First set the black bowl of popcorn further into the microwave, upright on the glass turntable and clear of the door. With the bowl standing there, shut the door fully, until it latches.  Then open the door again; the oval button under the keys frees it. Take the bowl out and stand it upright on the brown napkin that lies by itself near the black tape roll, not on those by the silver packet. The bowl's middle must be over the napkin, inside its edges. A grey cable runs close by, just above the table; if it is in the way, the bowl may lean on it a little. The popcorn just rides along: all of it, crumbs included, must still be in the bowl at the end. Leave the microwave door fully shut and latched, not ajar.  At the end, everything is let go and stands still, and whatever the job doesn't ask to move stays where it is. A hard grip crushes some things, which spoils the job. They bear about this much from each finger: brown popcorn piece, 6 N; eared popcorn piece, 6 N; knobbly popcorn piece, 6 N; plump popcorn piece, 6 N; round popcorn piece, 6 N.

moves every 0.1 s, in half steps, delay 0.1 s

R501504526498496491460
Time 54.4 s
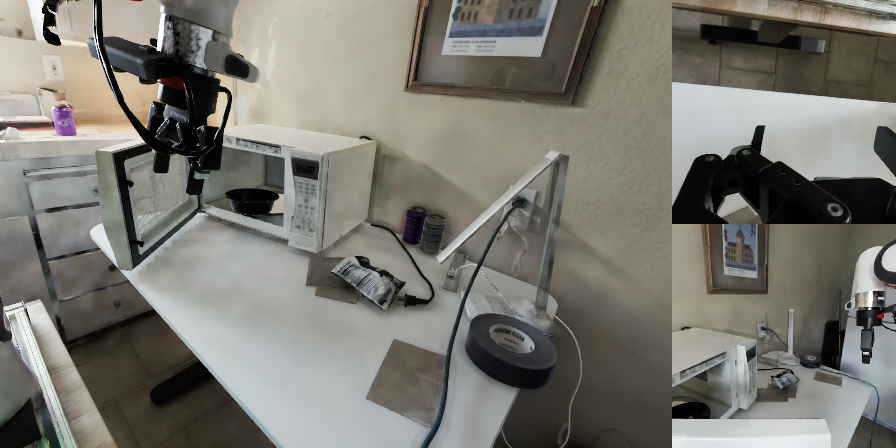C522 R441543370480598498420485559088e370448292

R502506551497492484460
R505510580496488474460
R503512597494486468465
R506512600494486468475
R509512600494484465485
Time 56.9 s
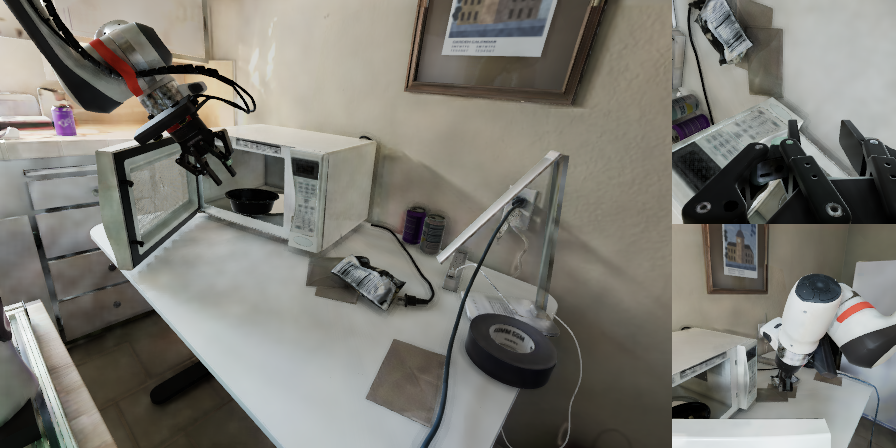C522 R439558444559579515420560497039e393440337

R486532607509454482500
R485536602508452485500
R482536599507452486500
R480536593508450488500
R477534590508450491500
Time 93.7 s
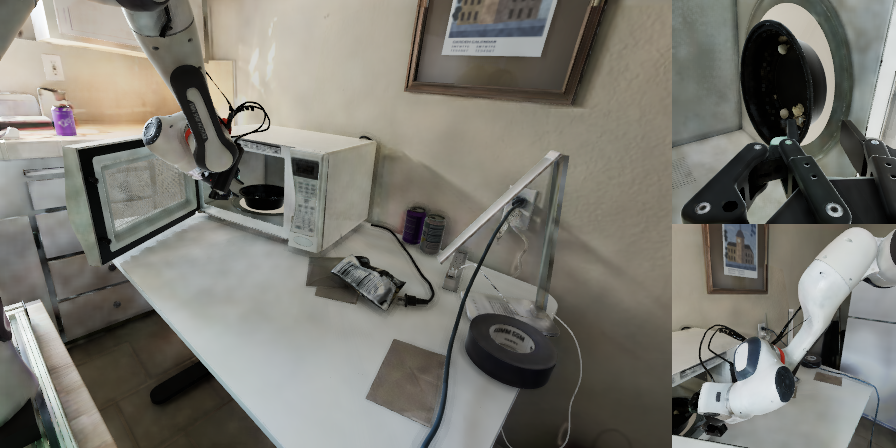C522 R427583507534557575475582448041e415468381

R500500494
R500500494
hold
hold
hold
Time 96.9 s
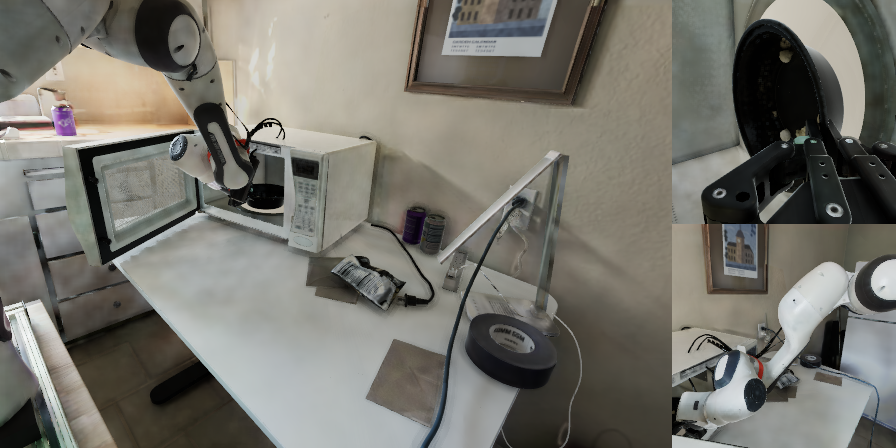C522 R435593523535556575476583449009e419486391

R499502490
R498492488
R496482483
R492474475
R492474475
R493476477
R496478477
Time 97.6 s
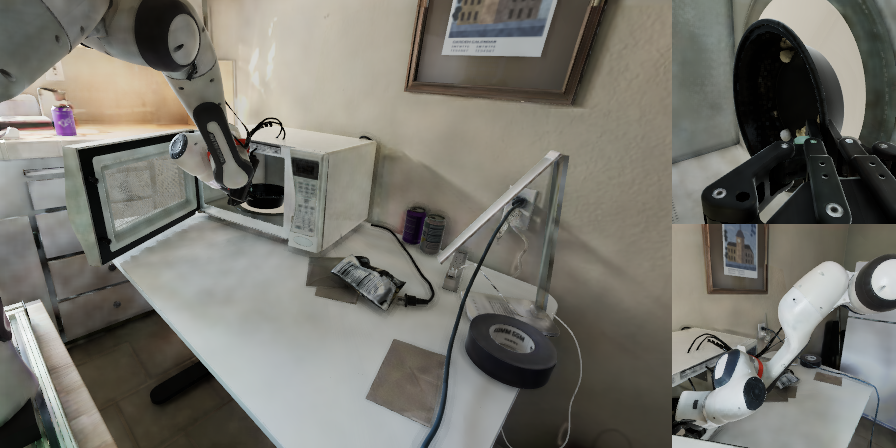C522 R434593523534557575475582448009e419485391

R498478476
R499478474
R499478474
R501480476
R500484479
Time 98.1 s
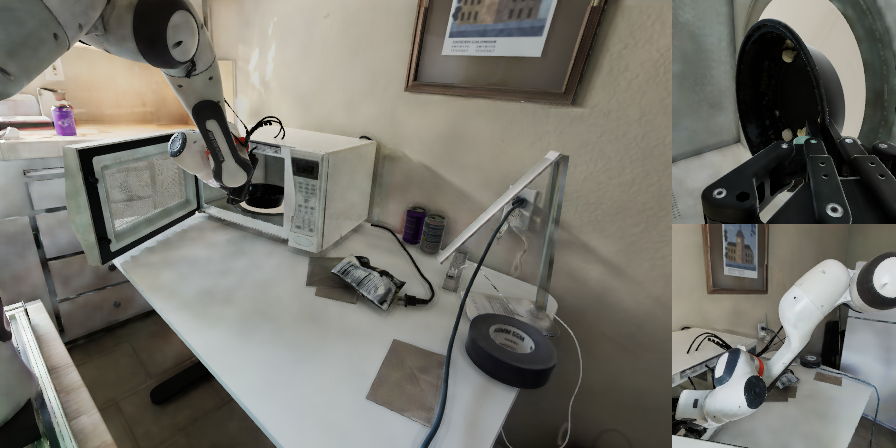C522 R433591522534557574475582448009e418484390

R501492483
R501500489
R502504496
R504506502
R504504505
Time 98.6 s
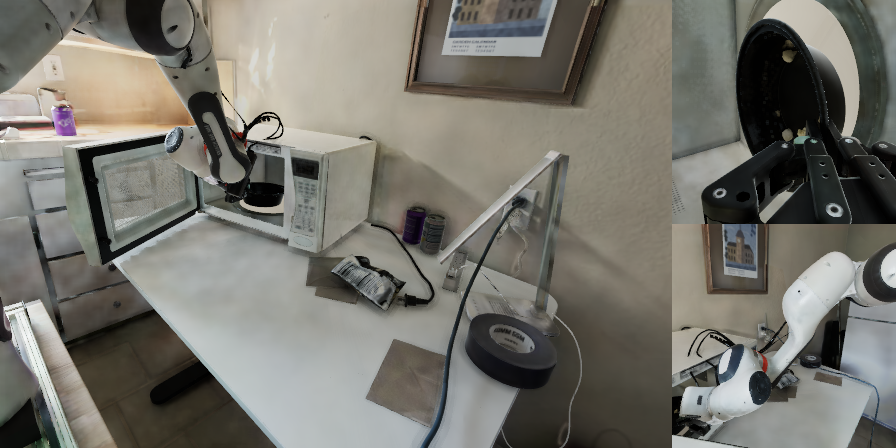C522 R433590519534558574476581447009e418480389

R504502507
R504502507
R501504507
R500504506
R498504507
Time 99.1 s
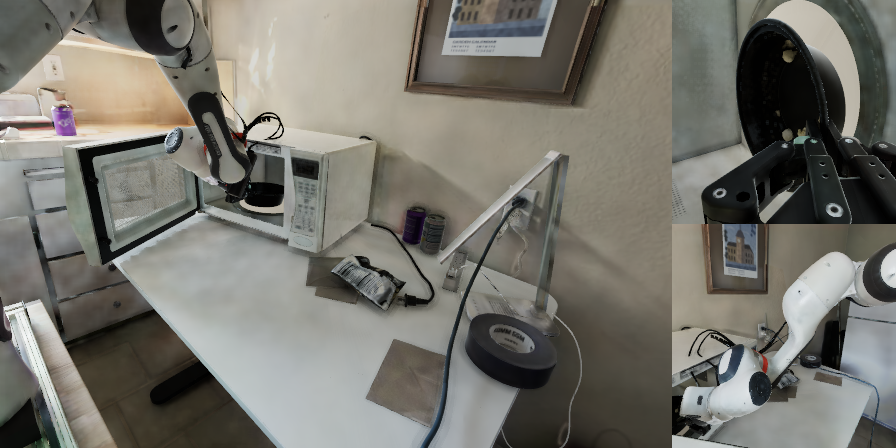C522 R434590520535557574476582448009e418480389

R497504505
R497504505
R498504507
R500502506
R500500506
R502500506
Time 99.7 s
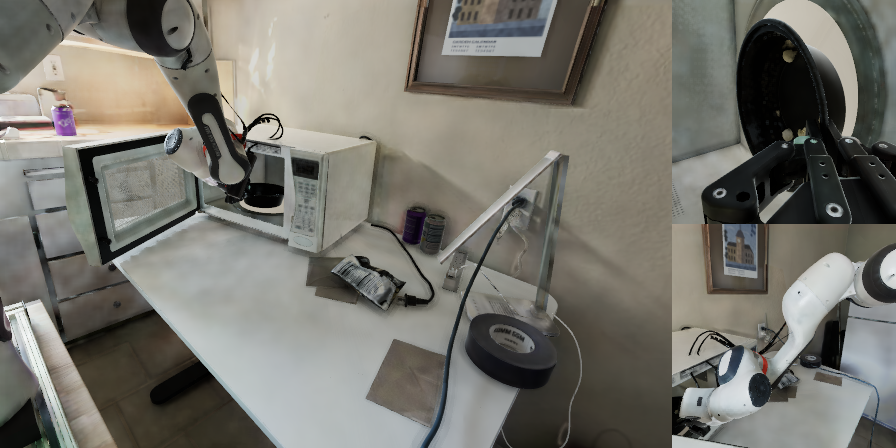C522 R433590520535558574475582448009e418481389

R501500504
hold
hold
hold
hold
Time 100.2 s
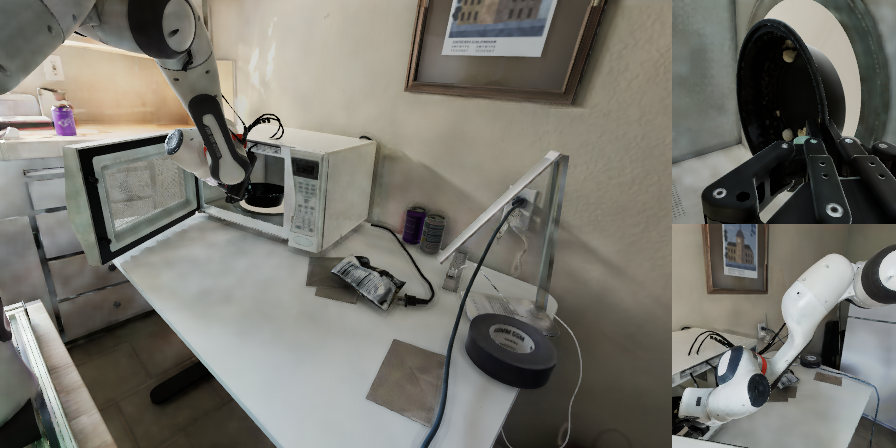C522 R433590520535557574475582448009e418480389

hold
R491492471
R483486443
R477482414
R478474390
R479466376
R485466392
R488466390
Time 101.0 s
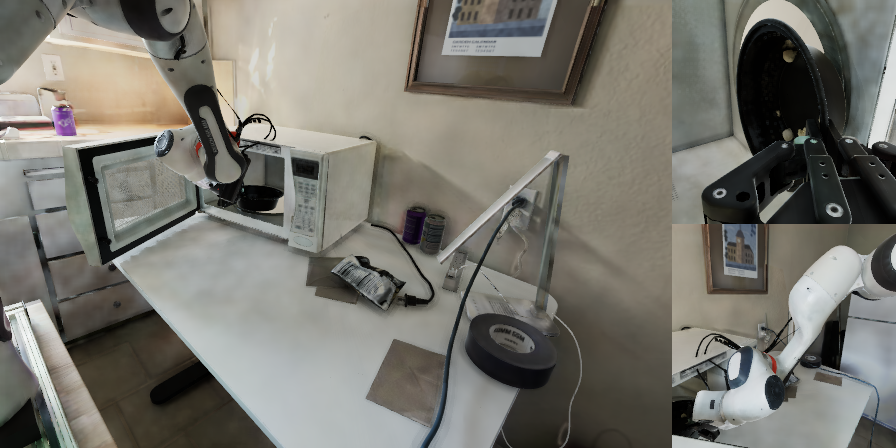C522 R429590509533558574475581448009e417474384

R489468386
R489472376
R492474391
R495472389500504497491
R497472385502506496491
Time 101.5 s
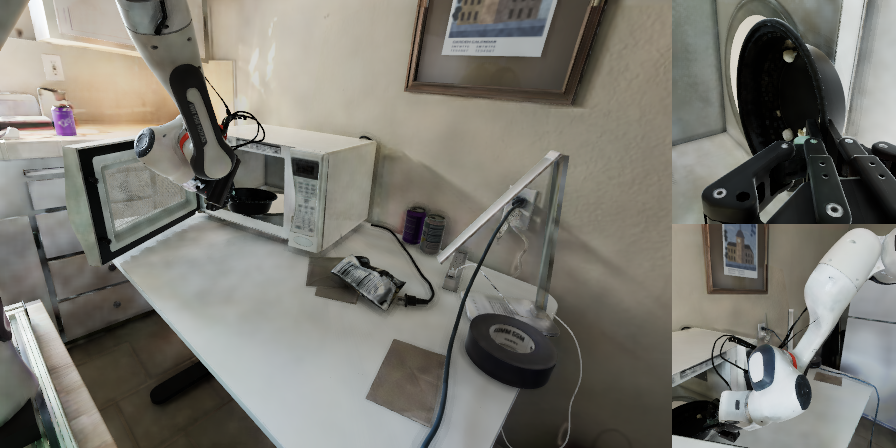C522 R426589494534559574475581447009e415464377

R496472378503508497491
R499474393503508497491
R499472391503508497491
R502472388502510496491
R503472377502510496491
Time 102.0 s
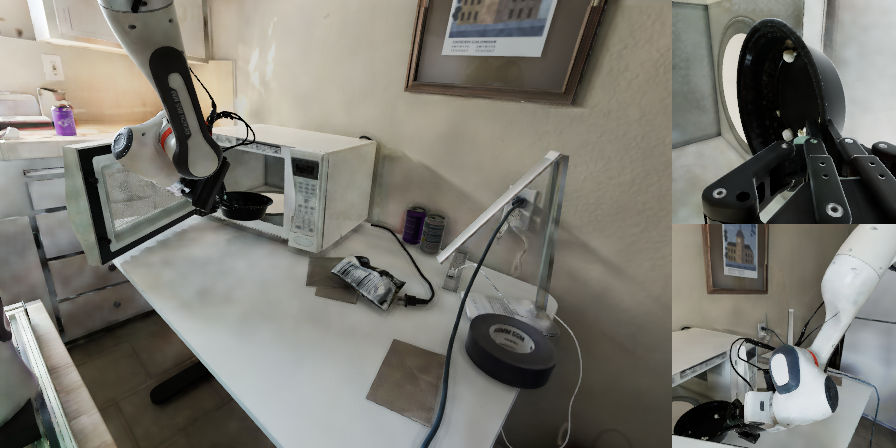C522 R425588479536559572472581448009e412457369

R504474394503510497491
R513472392505512496491
R520472388505516496491
R527474380503520497491
R524474396503518497491
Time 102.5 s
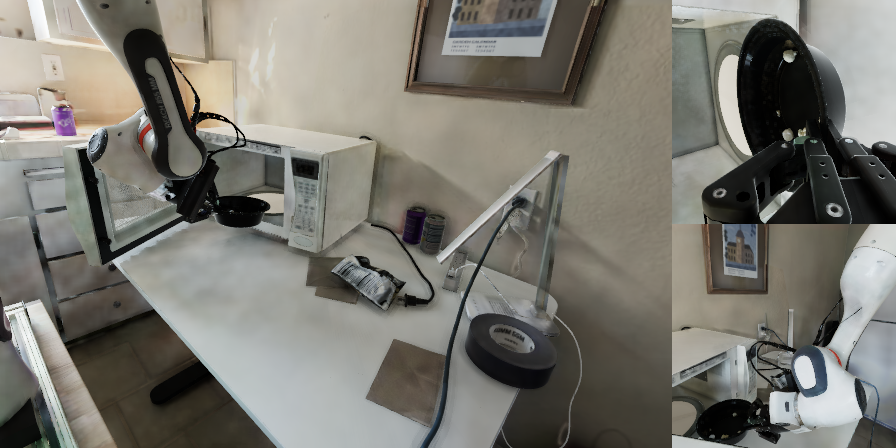C522 R426588464540559570470581449009e409451362

R535472396503524497491
R545472396503528497491
R556474390502532496491
R547476405502528496491
R556476405502532496491
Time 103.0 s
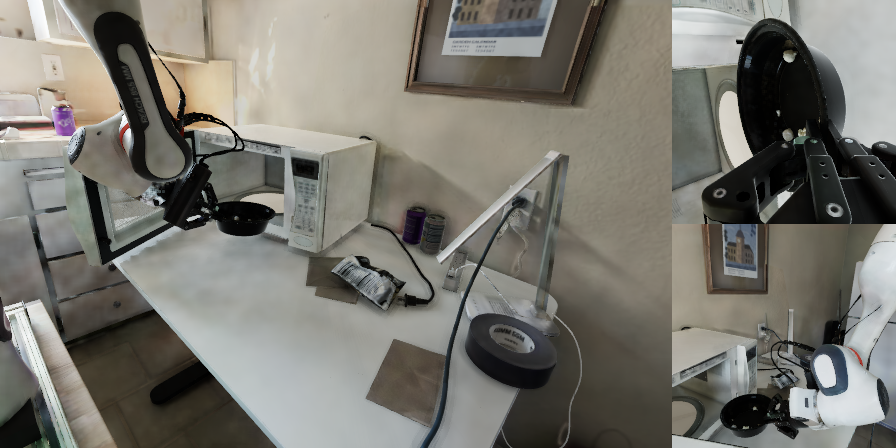C522 R432586449550559564463581454009e406447355

R564476406503536497491
R573478401503540497491
R582478399503542497491
R585478399503544497491
R578478407502542496491
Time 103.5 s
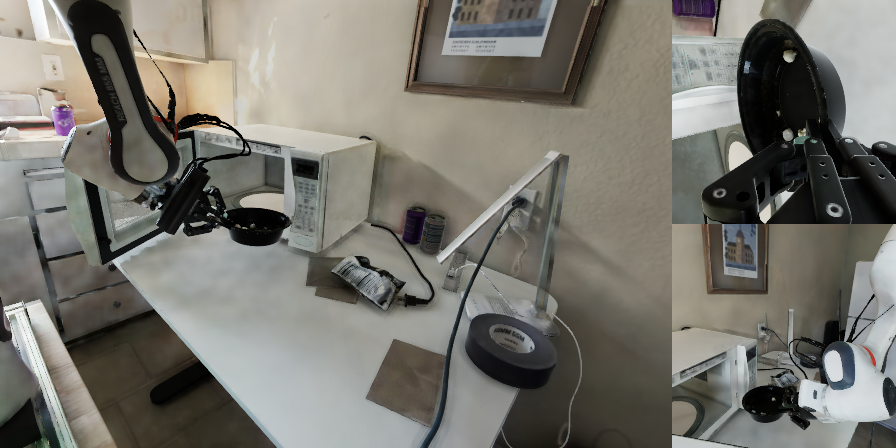C522 R443586437562559552455581463009e405445351

R580480411502544496491
R581480413500546497491
R573482422500540497491
R578484425499542496491
R584484426497544497491
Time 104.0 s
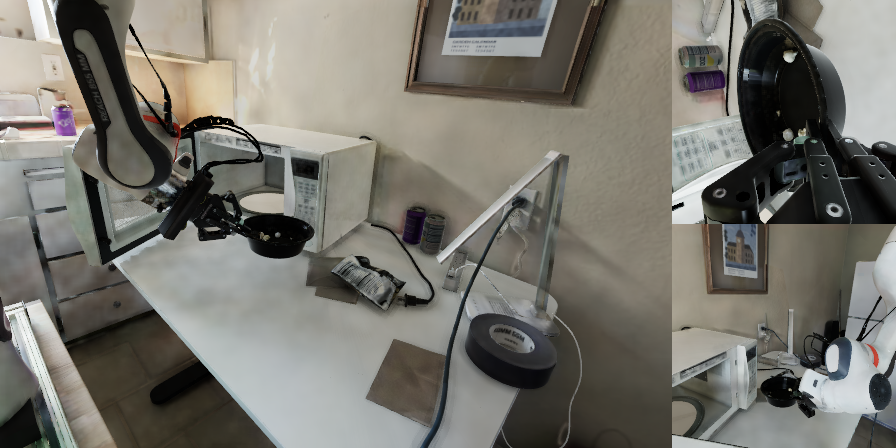C522 R457585426573558535447581477009e406444348

R569484436497538497491
R573486441496538498491
R578486444497542497491
R569490452496536498491
R574494448497538500491
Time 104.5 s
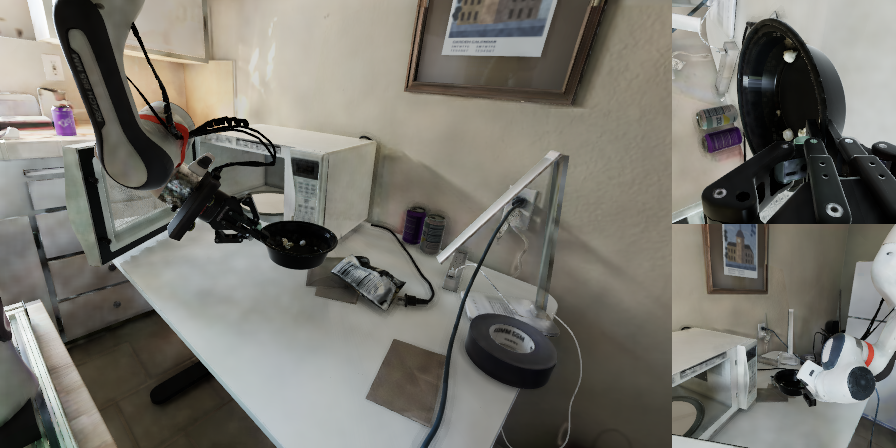C522 R470583417580557516444582491009e408444348

R577500442496540501491
R576502441496538501491
R579502438494538500491
R579504435494538500491
R582504430496538501491
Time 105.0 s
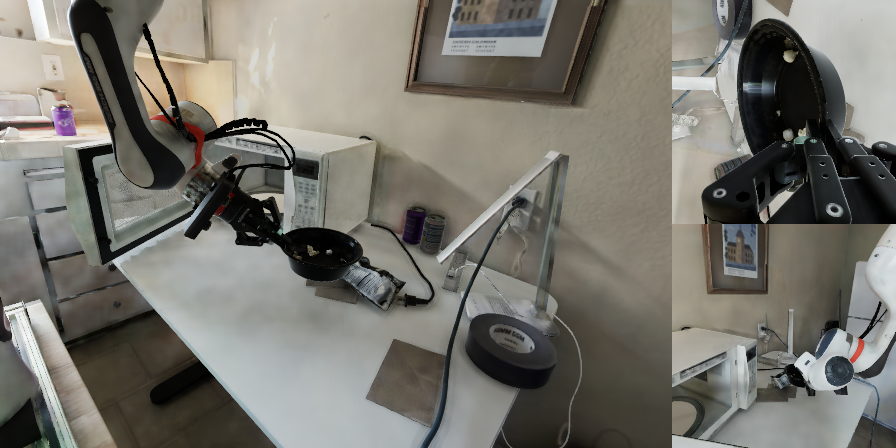C522 R483582408582557498443582504009e411445349

R561504445496528501491
R561502443496528501491
R563502438496528501491
R572500431496532501491
R560500441496526501491
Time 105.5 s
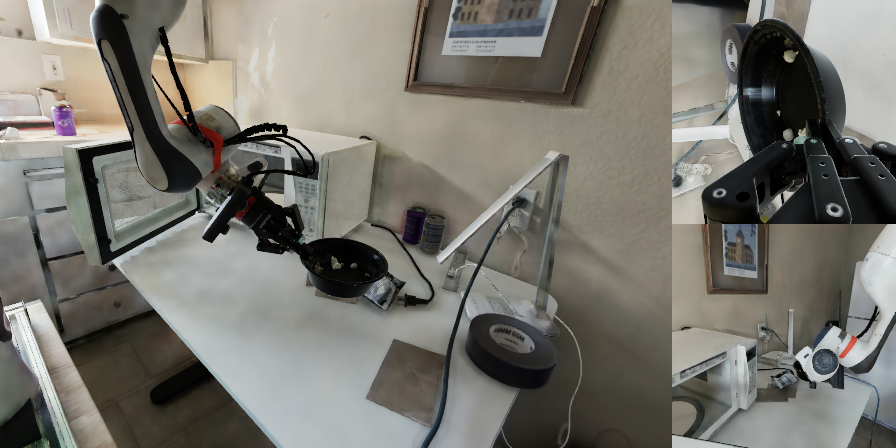C522 R495582399580557484444582514009e416447350

R562502437496526501491
R562502434496526501491
R565502429496528501491
R558502438496524501491
R551502443496522501491
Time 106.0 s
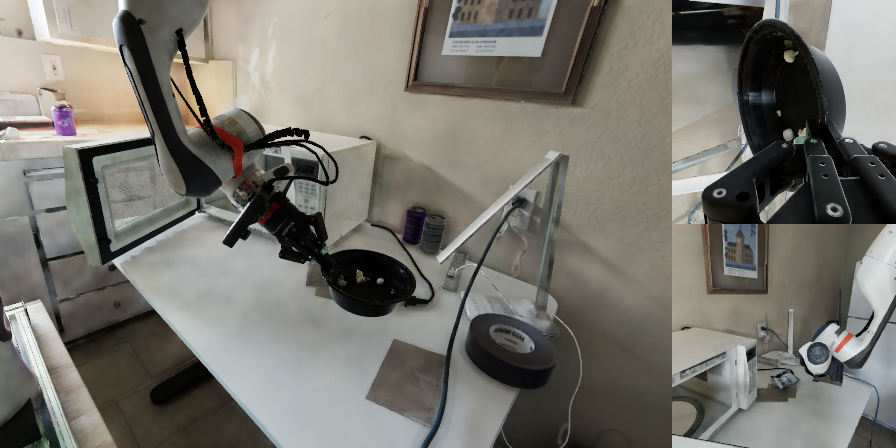C522 R507583389577557472447582522009e420448350

R544502450496520501491
R538500455496518501491
R533500459496516501491
R527500464496514501491
R521498466495512504491
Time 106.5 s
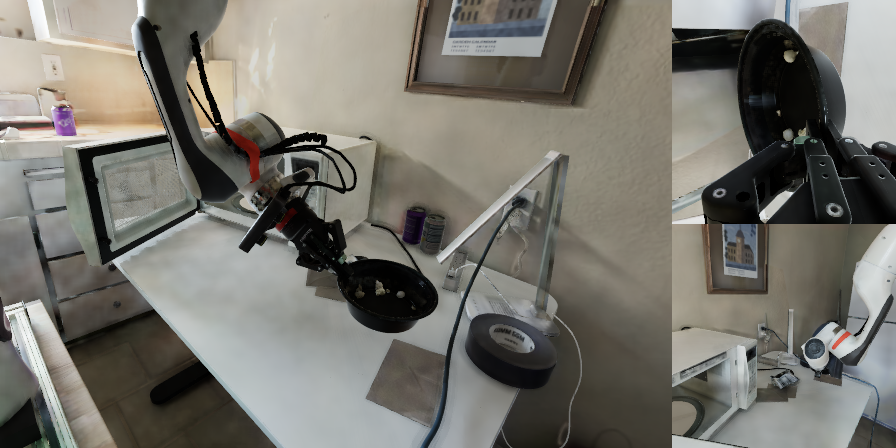C522 R514583383574557465449582527009e424450350

R518498469495510504491
R517498470497510503491
R516498473496508501491
R515498474497508503491
R512500477497508503491
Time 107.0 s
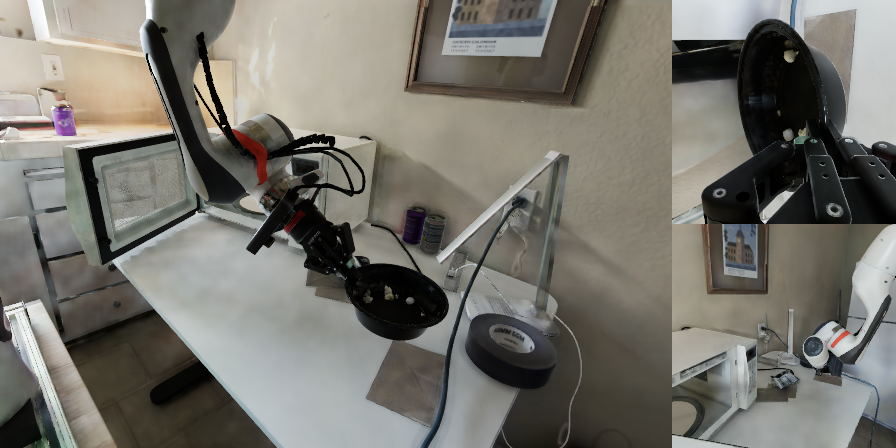C522 R517583380573557462450582528009e425450350

R507498481497506503491
R504498483497506503491
R500498484497504503491
R500498484497504503491
R500498484497504503491
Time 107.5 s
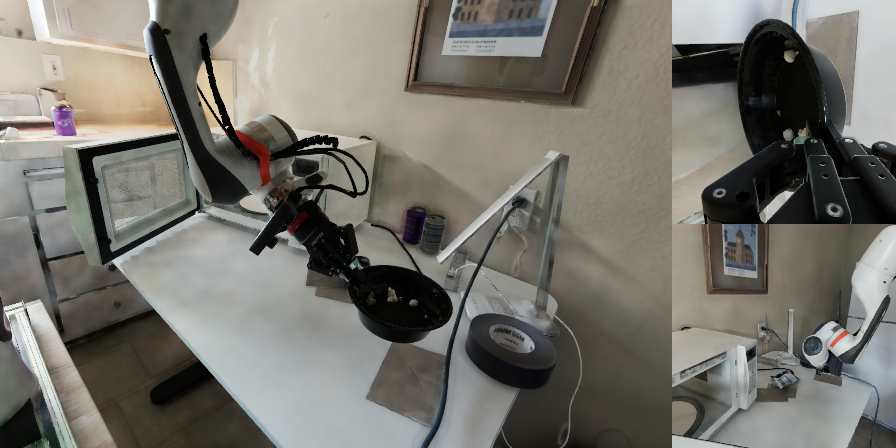C522 R518583379572557461451582529009e426451350

R500498487
R501496492
R500496497
R500496500
R498496501
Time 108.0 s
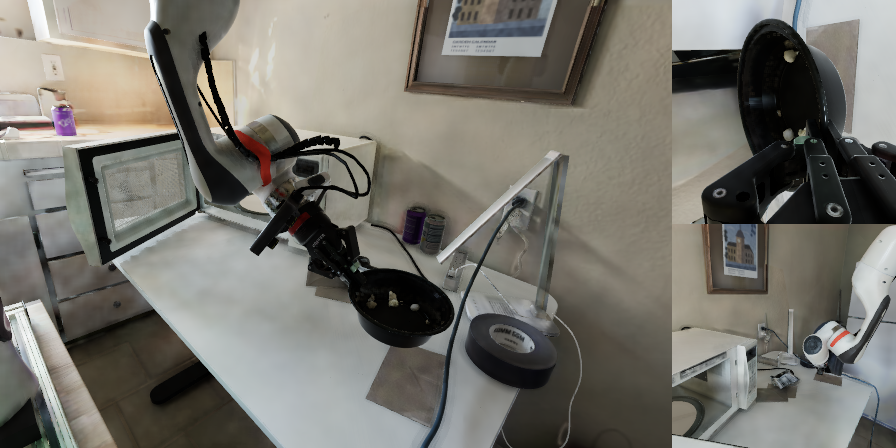C522 R518583377571558459450582529009e426451350

R498496501
R498496501
R498496501
R498496501
R498496501
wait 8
R501524486497500500491
R506546474495500497491
R512572461493500495491
R516588460492498494491
R516588466495498494491
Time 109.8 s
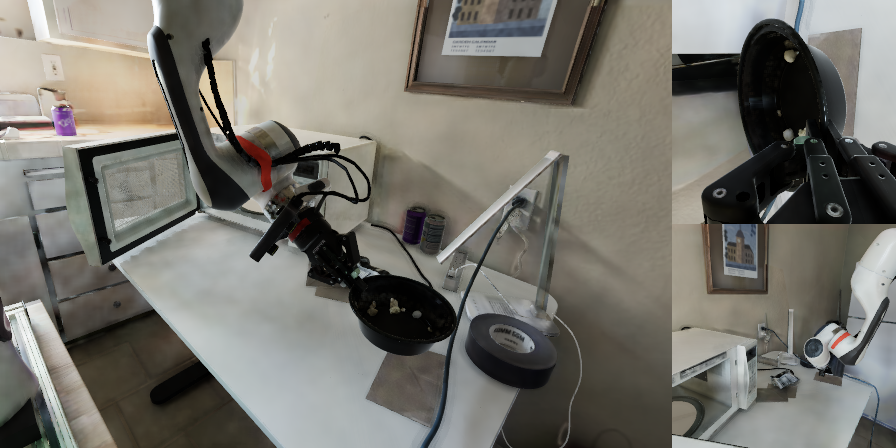C522 R519588373571556457451583526009e428453352

R516582479498498494491
R518570490500498494491
R518554500500498494491
R518548506
R516544507
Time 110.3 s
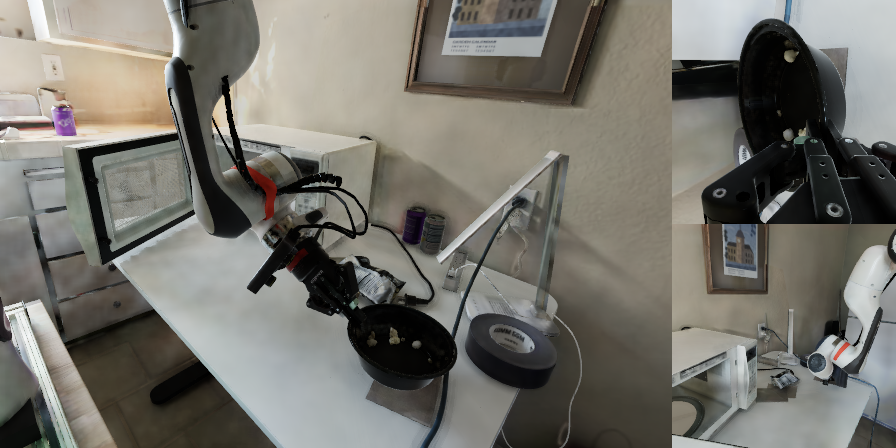C522 R519598368571554455452584524009e434458357

R515542508503498495491
R512540508503498495491
R512540508
R511540509
R511538509
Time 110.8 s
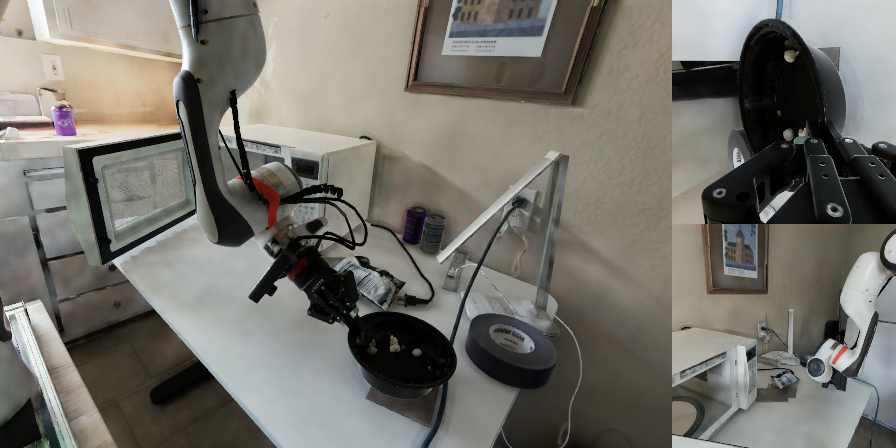C522 R519602368572553455452585524009e436461359

R511536509
R511530509
R511524509
R509520508503496497531
R509518508503496497531
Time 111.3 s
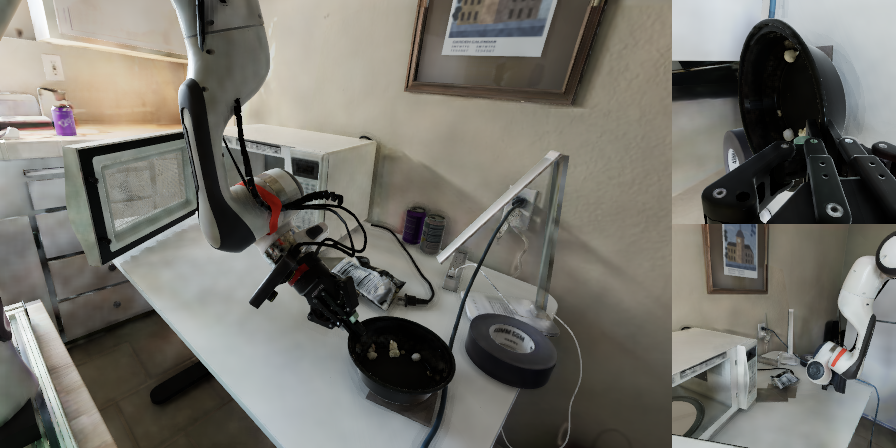C522 R520605369572553455453585524010e438463360

R507518505503498497530
R504514502503500500520
R503510500503500500510
R502504499
hold
